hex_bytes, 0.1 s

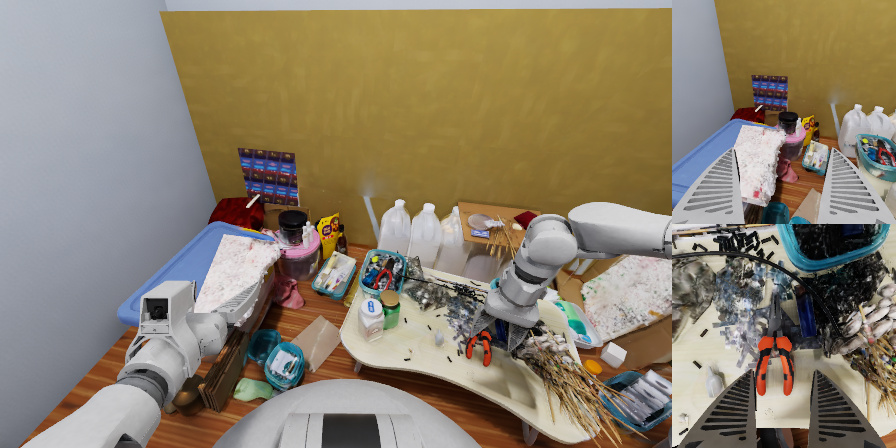R 404 653 394, 1 100 0, 89 -1 -47, 74. L -223 427 370, 0 35 94, 100 0 0, 118. Base. Camera 713, 0 59 81, 100 0 0

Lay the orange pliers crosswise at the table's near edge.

8157B27D581D80B8125F9800800800800800800039800800800
